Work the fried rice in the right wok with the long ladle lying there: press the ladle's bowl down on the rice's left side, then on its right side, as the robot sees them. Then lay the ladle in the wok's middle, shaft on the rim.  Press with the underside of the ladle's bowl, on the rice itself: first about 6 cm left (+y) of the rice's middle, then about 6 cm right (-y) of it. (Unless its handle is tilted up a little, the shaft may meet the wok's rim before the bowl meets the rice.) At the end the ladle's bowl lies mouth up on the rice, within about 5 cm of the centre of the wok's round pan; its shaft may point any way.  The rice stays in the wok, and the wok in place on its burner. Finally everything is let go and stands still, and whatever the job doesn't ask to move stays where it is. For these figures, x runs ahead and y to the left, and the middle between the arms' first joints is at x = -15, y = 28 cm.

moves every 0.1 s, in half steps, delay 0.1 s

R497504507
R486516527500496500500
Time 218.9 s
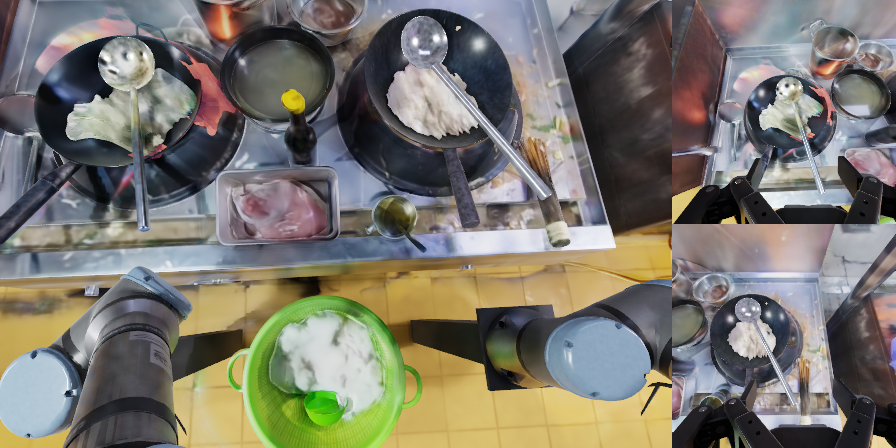C575 R608582329498587549600500506087 L378586319501589546600498502087

R469536556498492500500
R451562590498486500500
R434592621498480498500
R420624646498476498500
R411656662496472499500
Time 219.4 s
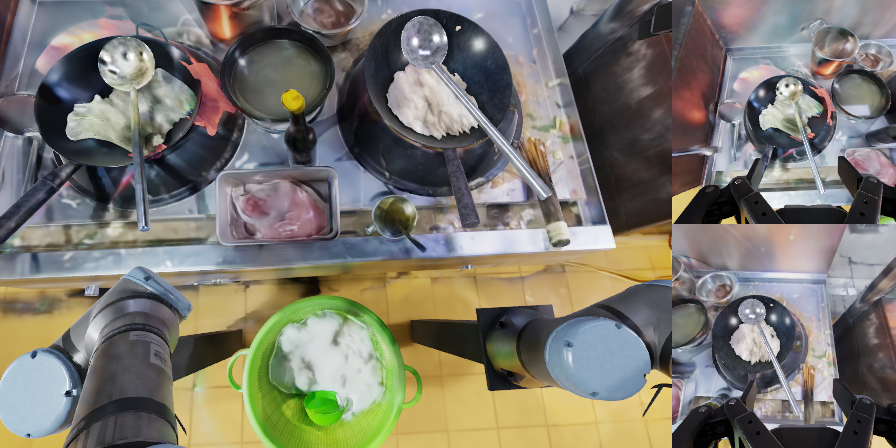C575 R601590341495588548599500512087 L378586319501589546600498502087

R406686669496468499500
R427652629498474500500
R428670622498474500500
R433690614498472500500
R430716610498468500500
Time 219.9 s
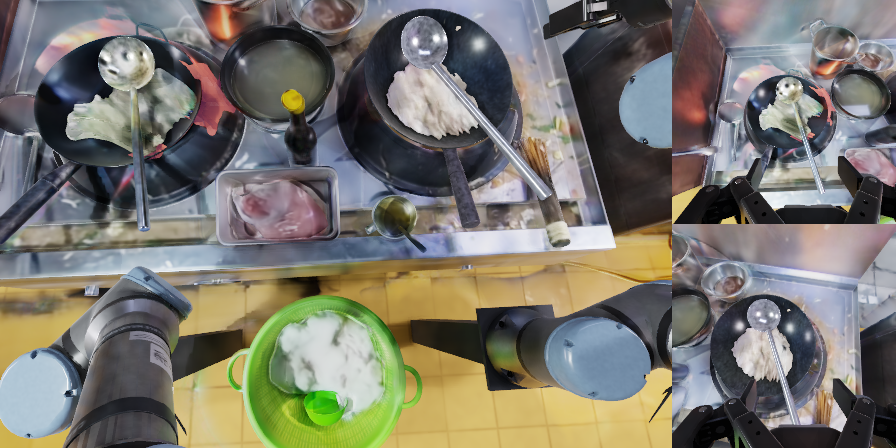C575 R589615362488588545597500526087 L378586319501589546600498502087

R448676582498474500500
R451688570500474500500
R457692556500474500500
R459700546500472500500
R463698533500472500500
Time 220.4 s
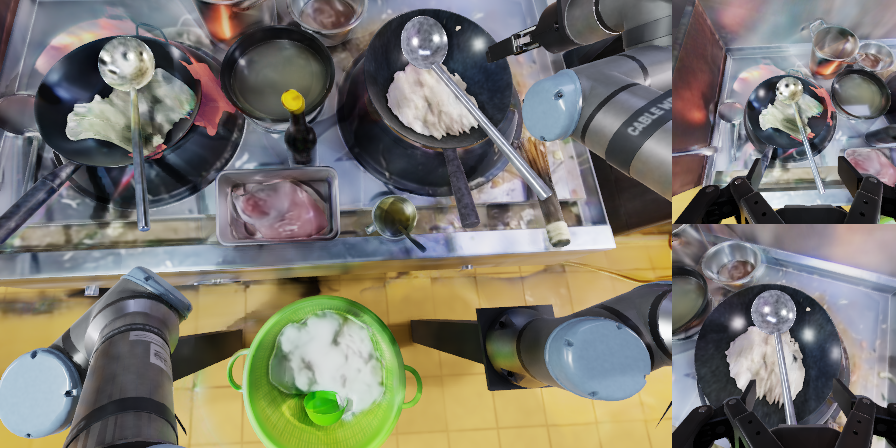C575 R581644375482589543592500540087 L378586319501589546600498502087

R469682522500474502500
R477652510500478502500
R484612503500484502500
R492574499500490500500
R496542499
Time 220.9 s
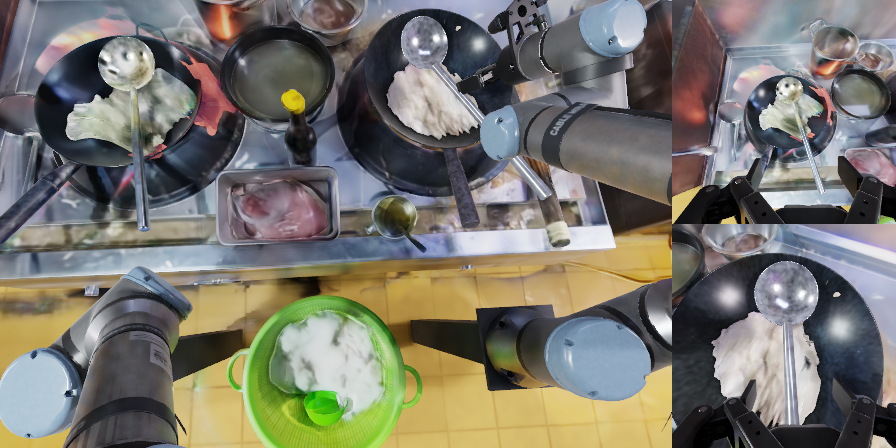C575 R577667377476588540587500550087 L378586319501589546600498502087

R498522500
R500512500
R500506500
hold
hold
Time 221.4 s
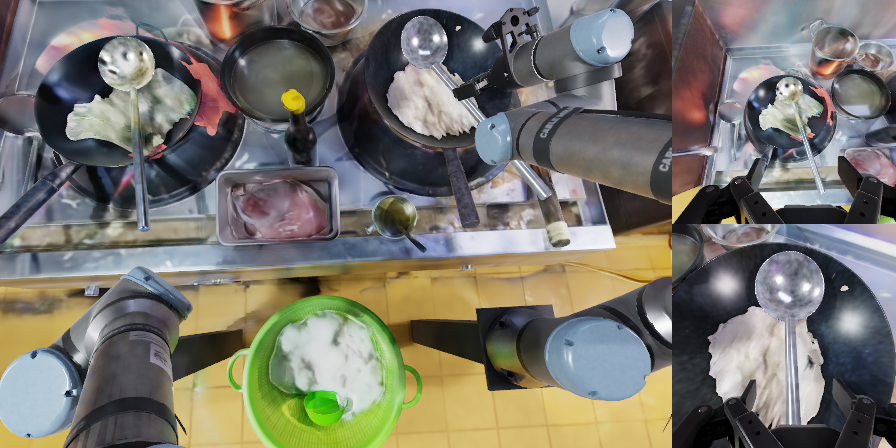C575 R577670377476589540586500551087 L378586319501589546600498502087

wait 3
R496508503
R495518507
R494526509500500500485
R492532512500500500485
R490536514502500500471
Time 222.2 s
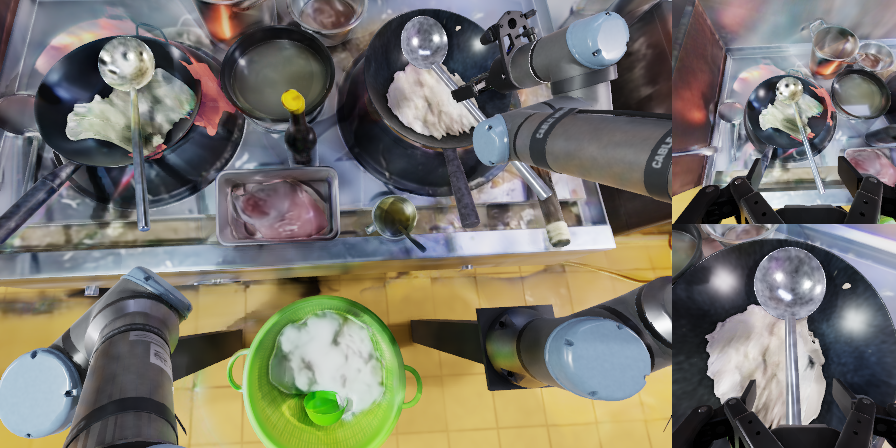C575 R576672378476589540586500551087 L378586319501589546600498502087

R491536516502502500471
R491536518502502500469
R491536518500502502471
R492528514500500502484
R492524514500500500485
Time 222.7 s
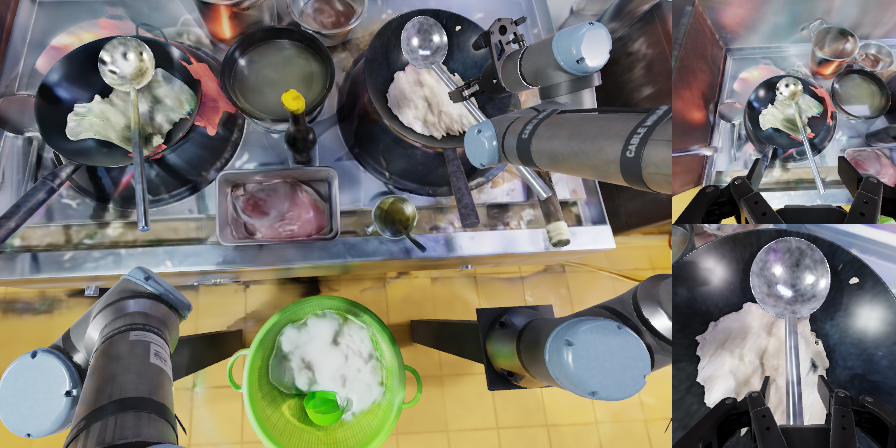C575 R575678380476588540586500551045 L378586319501589546600498502087

R492524512
R494520511
R494518511
R494512509500500500460
R495508507500500500460
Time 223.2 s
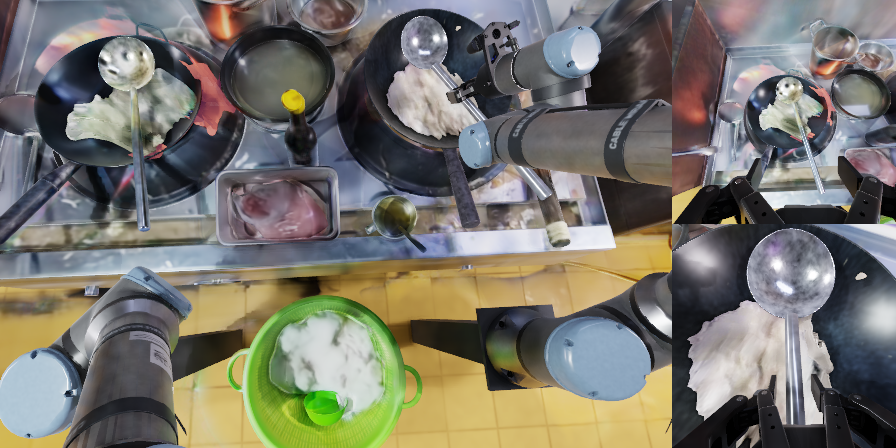C575 R574681381476589540586500551043 L378586319501589546600498502087

R497502505500500502460
hold
R498498502500500502470
R500498502500500500480
R500490500500500500480
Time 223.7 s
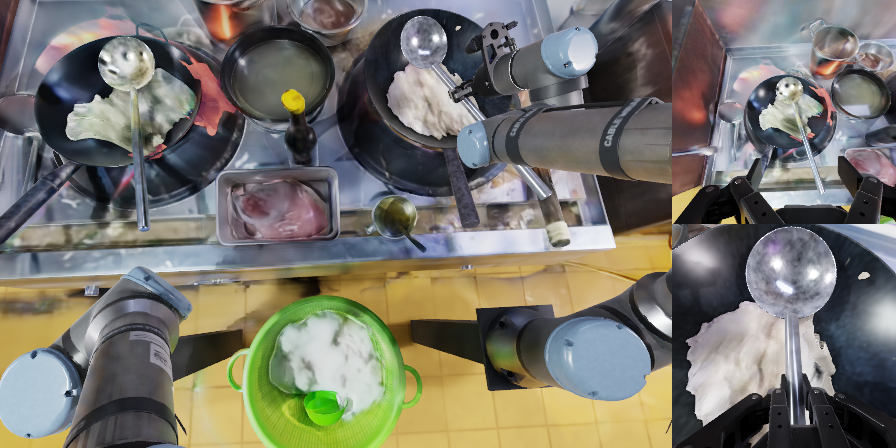C575 R574682382476588540586500551020 L378586319501589546600498502087

R500480498500500498480
R501472494498500498490
R499462492497500496490
R498458488495498497490
R498456486495498497490
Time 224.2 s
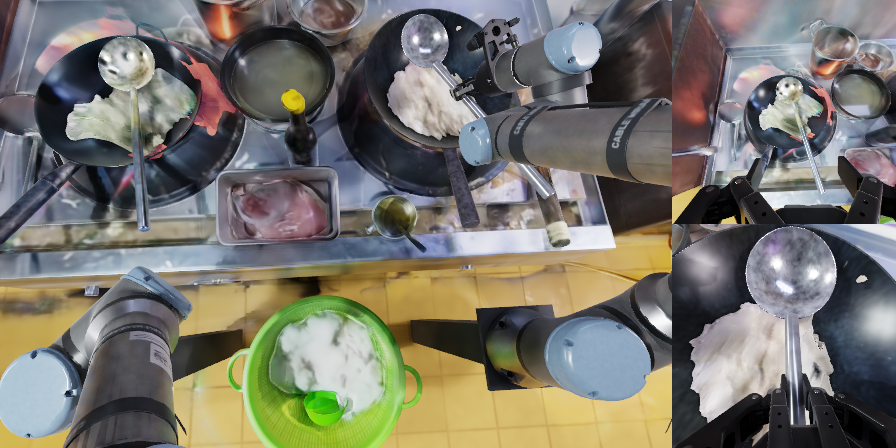C575 R574679381476589539586500551020 L378586319501589546600498502087

R498466488
R499476492
R499484494
R497490496
R498494498
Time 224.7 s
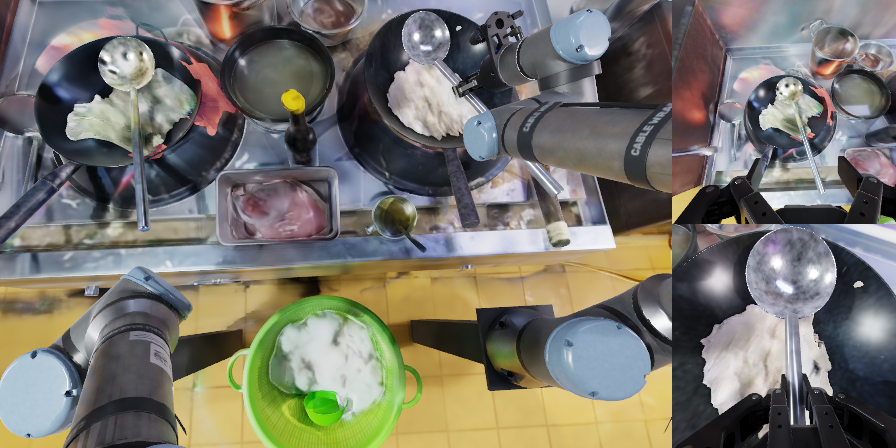C575 R574675380477590537586501552020 L378586319501589546600498502087

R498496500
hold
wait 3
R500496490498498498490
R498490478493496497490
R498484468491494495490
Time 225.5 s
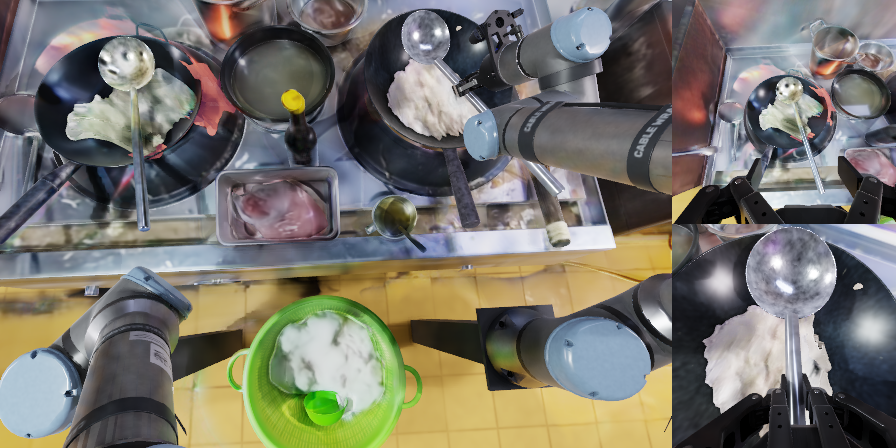C575 R573674379477590537585500552020 L378586319501589546600498502087

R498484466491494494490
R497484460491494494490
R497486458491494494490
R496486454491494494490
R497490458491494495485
